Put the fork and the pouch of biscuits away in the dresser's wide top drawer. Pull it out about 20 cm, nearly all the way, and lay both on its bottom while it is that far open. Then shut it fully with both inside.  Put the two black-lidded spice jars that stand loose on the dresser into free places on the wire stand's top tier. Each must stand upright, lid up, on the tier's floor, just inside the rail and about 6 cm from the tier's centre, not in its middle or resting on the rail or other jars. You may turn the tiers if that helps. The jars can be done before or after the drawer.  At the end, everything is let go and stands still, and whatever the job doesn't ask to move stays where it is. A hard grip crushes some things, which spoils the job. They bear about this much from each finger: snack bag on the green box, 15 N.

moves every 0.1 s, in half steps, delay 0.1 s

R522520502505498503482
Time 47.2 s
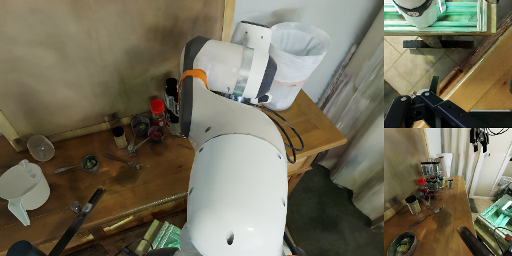C552 R524660353485595472411500546088e513585256

R542542504510494506482
R546544502510494506486
R558554500514494508500
R564558502515492509500
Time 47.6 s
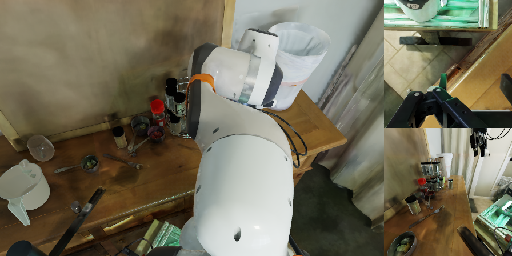C552 R528664354483595475410496544070e514585256

R571564503519490511500
R554548500514492508500
R554550500516492508500
R558552505518490509500
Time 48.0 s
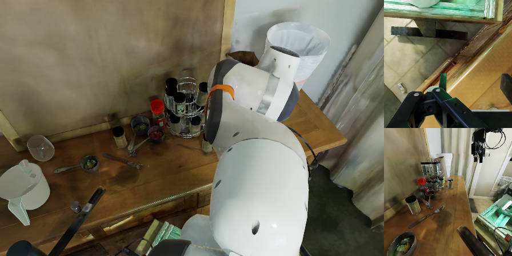C552 R537673355479596481409488541070e515585256

R567562505520488510500
R553548502515490507500
R555552503515490509500
R559554507517488510500
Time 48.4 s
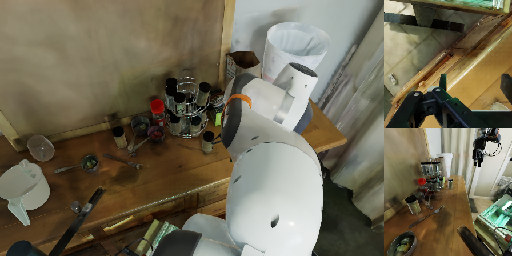C552 R545681356475596488409480535070e516584257

R568562508521488512500
R553548504515492509500
R556552504515490509500
R559554507518488509500
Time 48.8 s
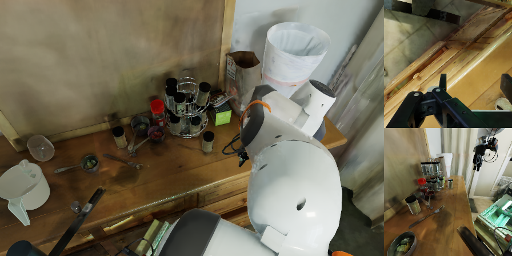C552 R553689357470595496408472529070e520582261

R565562511522488511500
R551550508515492509500
R552552510516492512500
R553554516520490514500
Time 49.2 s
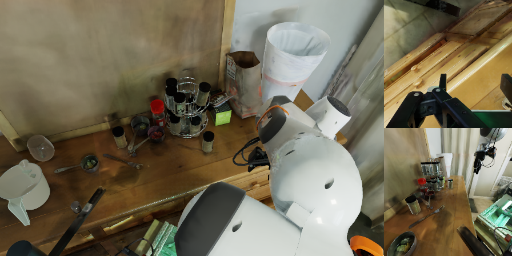C552 R561697357466594502408466522070e525580266

R562562521523488516500
R550546518518492513500
R555550521518490513500
R558552528518490513500
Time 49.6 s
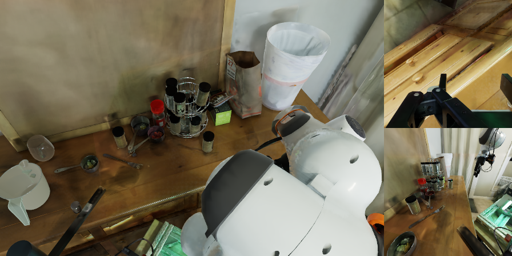C552 R568705358459591509410459514070e531578275

R567558531522488513500
R556546527515490509500
R563552527515490509500
R566556530517490510500
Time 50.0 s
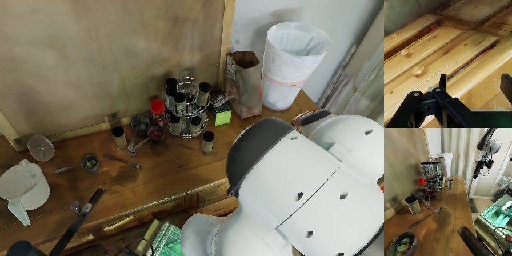C552 R575712360453587516413452505070e539577287

R574564533521488512500
R560552525515490509500
R558556523514488511500
R558558528517488515500
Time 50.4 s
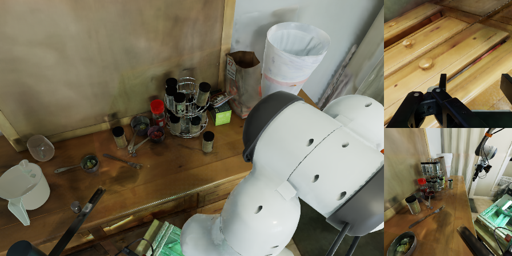C552 R584720362449583521414448497070e546580302

R565562532520488517500
R556550524515490514500
R556558524516490512500
R551564531518490513500
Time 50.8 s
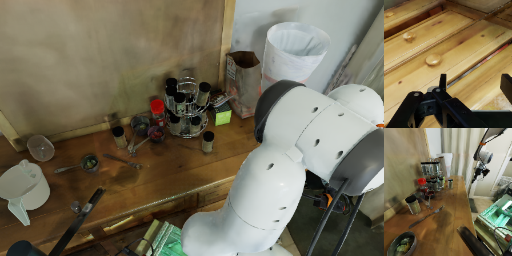C552 R591729365444579524418444489070e554586317

R552570538521490515500
R541556532516492512500
R536564533516492512500
R528570538518490513500
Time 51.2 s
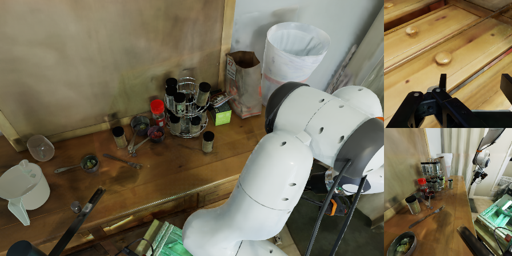C552 R596738367439575527421442482070e563595327

R526578546521490515500
R522560537516494512500
R510566538513496510500
R497564540510498506500
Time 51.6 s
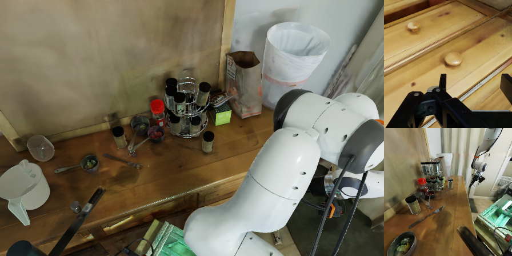C552 R599750371434570529424439475070e572606335

R490560543509500505500
R490554540505500503500
R489548533
R492538528
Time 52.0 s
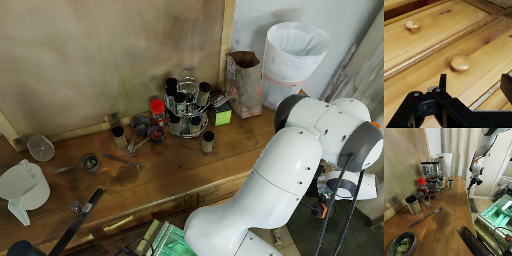C552 R596757375432568529426438474070e574612339

R493530524
R497524521505502499500
R498520520505502499500
R499518518505502496500
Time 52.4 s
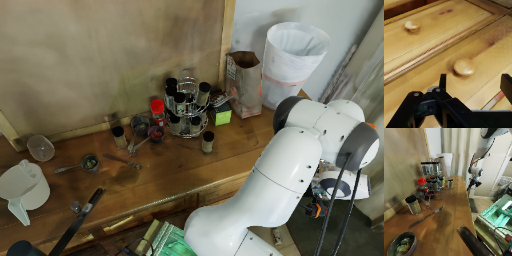C552 R593762377432567529427437474070e575615341

R499518518505502496500
R497518517
R497516517
R499512513
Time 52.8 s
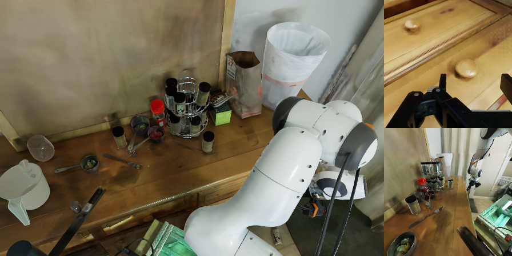C552 R592764378432567529427437473070e575617342

R503508511
R505506510
R508504510
R508504510
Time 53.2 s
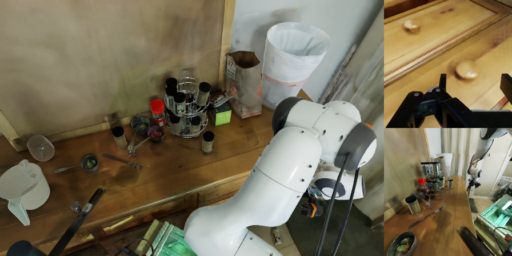C552 R591765379432567530427438473070e575617342

R506504509
R503502507
R502502504
hold
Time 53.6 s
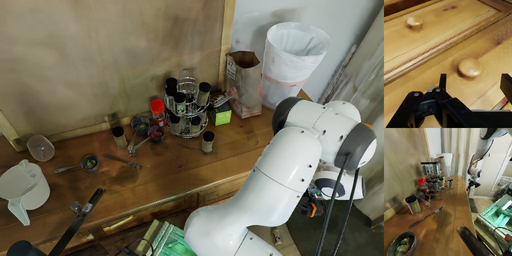C552 R592765380433568531426439473070e575617342

hold
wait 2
R484512507
R469524512
R455536517
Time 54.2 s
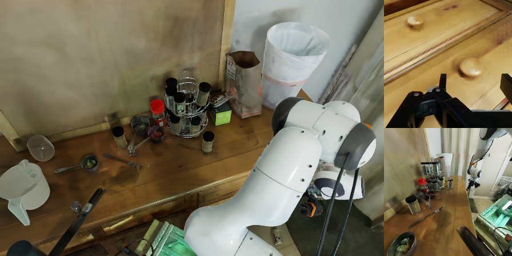C552 R591766381433568532425439473070e575618343

R445542518
R444544515
R443540513
R452534511
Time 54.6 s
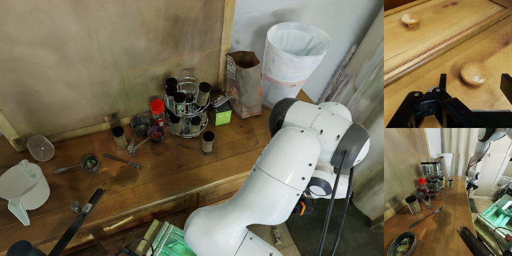C552 R583773385433567531426439473070e575622345

R457528509
R467520504
R474514501
R485506498500500500460
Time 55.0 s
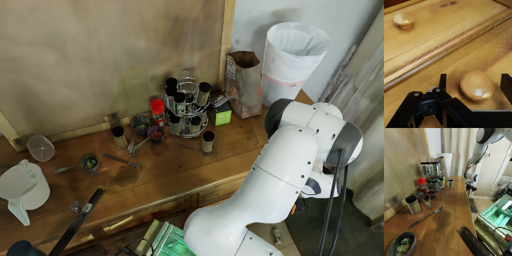C552 R578777387433567531426439473070e574624348

R490500497500500500460
R496498495500500500460
R496496495500500500462
R499494495498500499472
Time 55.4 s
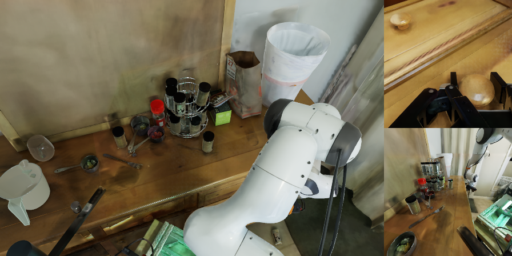C552 R577778387432567531426438473045e574625348

R500496496499500497475
R500496496499500497475
R500496496499500497475
R500496496
R500496496
R500496496
R500496496
R507496476
R513496459
R525496431
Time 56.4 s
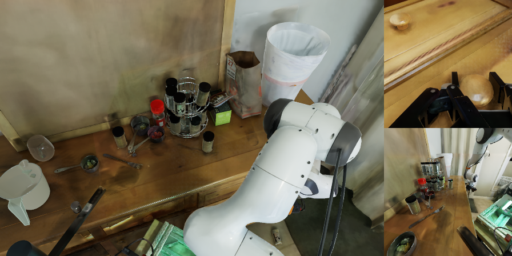C552 R577778387433567531426439473043e574624348

R532496407
R532494412
R535494404
R538494399
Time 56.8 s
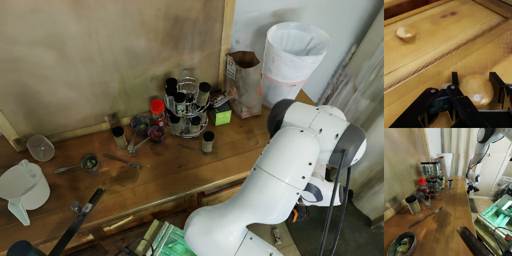C552 R580778378434568532425440473043e575623346

R533494410
R535494404
R537494401
R533494410
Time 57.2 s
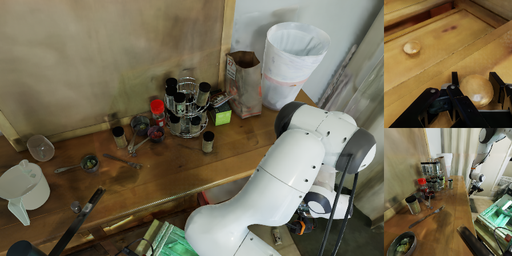C552 R584778366435569532424440473043e579622342

R535494407
R537494403
R534494413
R534494413501500505490
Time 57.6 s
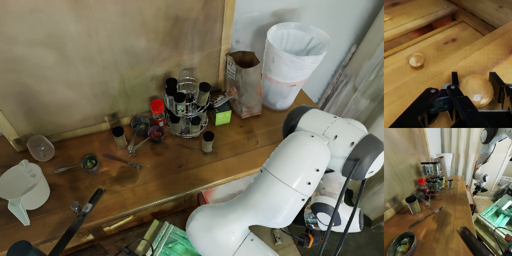C552 R589778353435569531424441473043e583622338

R531494418500500507490
R529494424500500507490
R525494436500498507490
R522494443500498507490
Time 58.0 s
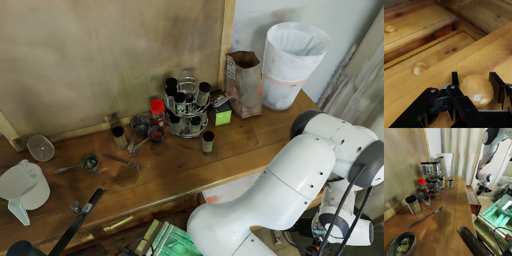C552 R592778343435570531424441474043e586622335

R519494453502500508490
R518494459502500508490
R516494463502500508490
R516494465502498508490
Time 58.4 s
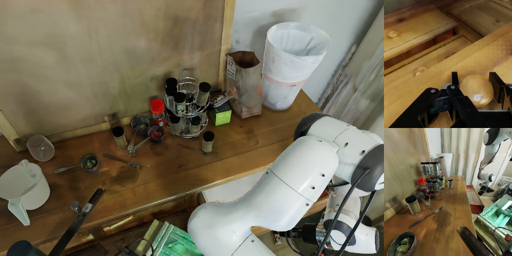C552 R594778339435570531424441474043e587623334

R515494467502498508490
R515494467502498508490
R514494469502498508490
R512494472502498508490
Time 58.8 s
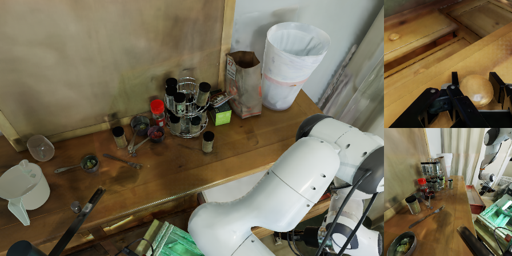C552 R595778336436570531423441474043e588623333

R511494478502498508490
R509494482502498508490
R509494485502498508490
R508494486502498508490
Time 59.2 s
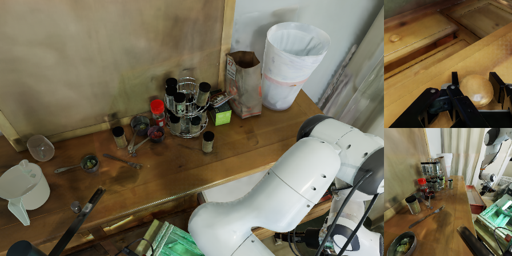C552 R595778335436570531423441474043e588623332

R508494486502498508490
R507494488502500508490
R506494494502500508490
R503494499502500508490
R502494504503500507490
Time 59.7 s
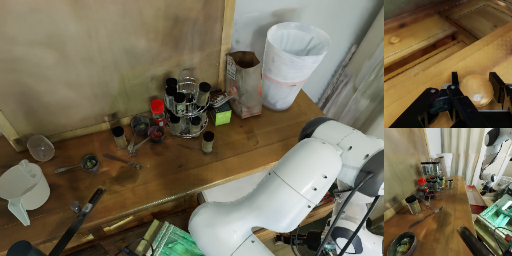C552 R596778333435569531424440473043e589624331

R501494505
R501496505
R501496505
R501496505
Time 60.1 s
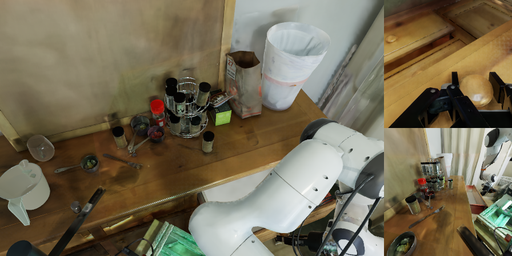C552 R596778332433567531426439473043e590625331

R501496505
R500496512
R497496517
R497496521
R493496526
R492496533
R490496536
R490496536
R490496536
R491496534
R491496534
R492496533
R492496533
R492496533
R492496533
R488496544
R484496553
R481496563
R478496568
R491496534500502500520
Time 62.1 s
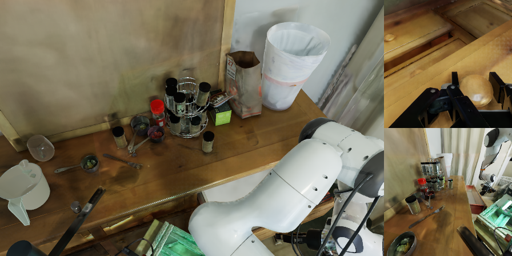C552 R595778335432567530427438472043e590625332

R505496496499504497520
R525464482499504497520
R538434476499504497512
R545394480501498494500
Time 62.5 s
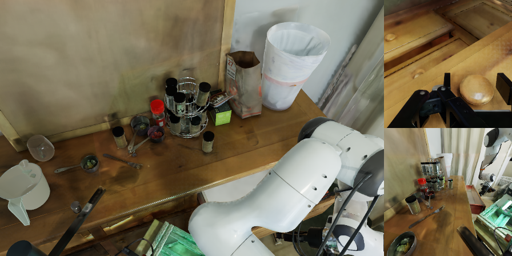C552 R598776334432567529426438472062e589623331

R550366491502496489500
R543346503501492487500
R532336510502490485500
R506334520503488483500
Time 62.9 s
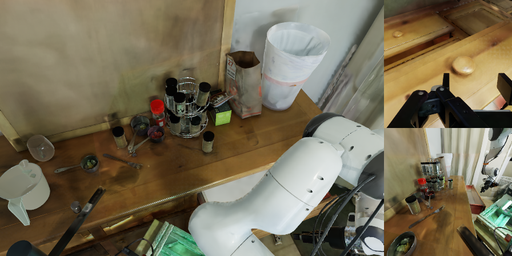C552 R610759330434570527425442468063e585613326

R488336528501488482500
R458342542501486482500
R436346555502486480500
R407360570504486481465
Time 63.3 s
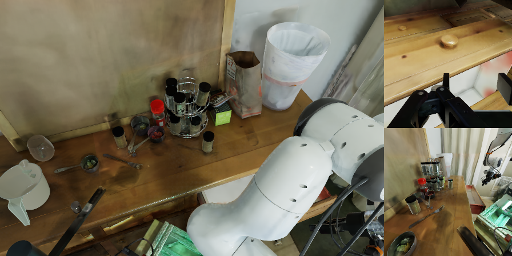C552 R614733332439577520423449461063e571595316

R414406558504492486465
R403418563506490483469
R405444557504492481479
R402454562504490481489
